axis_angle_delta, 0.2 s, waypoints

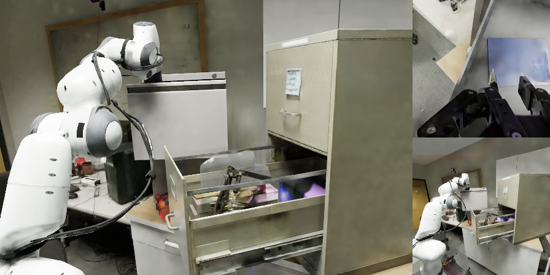R 701 269 560, 41 31 -86, 75 -65 12, 32. Camera -173 -556 680, 81 54 -23, 54 -84 -5

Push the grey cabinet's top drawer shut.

position: -0.1 0.0 1.2; rotation: 0.15 -0.81 0.57 1.8; gripper: 3.2
